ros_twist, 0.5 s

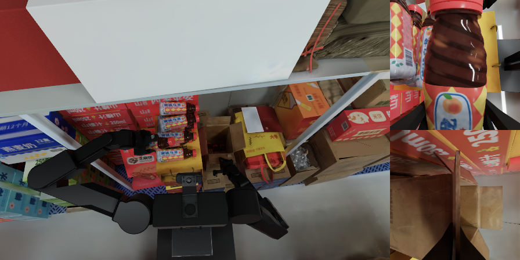R 351 -184 390, 81 41 -42, 46 0 89, 3. L 298 169 777, 20 -50 -84, -98 -6 -20, 56. Camera -108 -29 1699, 46 0 -89, -4 -100 -2

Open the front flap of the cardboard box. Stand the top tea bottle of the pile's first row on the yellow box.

right_twist: {linear: {x: -0.099, y: 0.007, z: 0.011}, angular: {x: 0.00, y: 0.00, z: 0.00}}
right_gripper: {position: 0.000}
left_twist: {linear: {x: 0.012, y: 0.062, z: -0.016}, angular: {x: -0.56, y: -0.09, z: 0.13}}
left_gripper: {position: 0.015}
